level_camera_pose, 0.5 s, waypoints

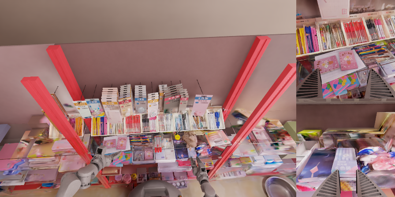R 366 1336 559, -3 42 91, 100 -1 4, 39. L -278 1044 498, 16 67 72, 98 0 -22, 118. Camera 1421, -2 72 69, 100 2 0
R592834390497542591600499504039 L431761374516567572598500478118

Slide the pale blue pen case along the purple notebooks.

R591835391496542590600500504040 L431761374516567572598500478119
